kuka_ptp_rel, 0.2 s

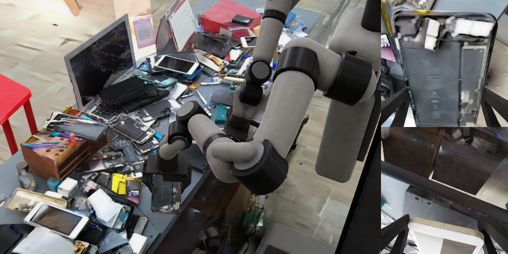R joints -76 14 -110 -105 -51 -2 -62, 298 22 59, 31 -13 -94, -30 93 -22, 76. L joints -16 75 -35 -134 -4 66 -52, 350 298 77, 4 3 -100, -88 -48 -5, 76. Camera -116 999 1002, 37 -66 -65, -87 -49 0

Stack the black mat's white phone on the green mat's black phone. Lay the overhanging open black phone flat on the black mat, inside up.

R: PTP_REL {A1 0.01, A2 0.03, A3 0.05, A4 0.01, A5 -0.05, A6 -0.04, A7 0.01}
R: GRIP(58.0)
L: PTP_REL {A1 0.14, A2 0.16, A3 0.19, A4 -0.19, A5 0.12, A6 -0.01, A7 0.09}
L: GRIP(58.7)
